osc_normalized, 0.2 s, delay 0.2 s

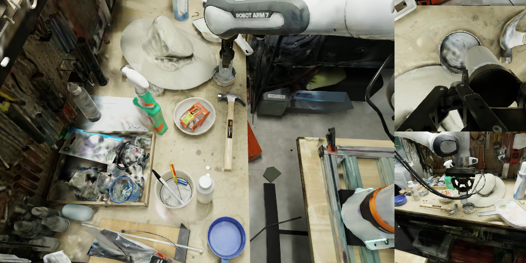R 464 -443 138, -3 1 -100, -1 100 1, 49. Camera 508 162 790, 4 -45 -89, -100 -8 -1

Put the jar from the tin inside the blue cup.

[-0.023, 0.156, 0.012, 0.003, 0.005, -0.002, 0.82]
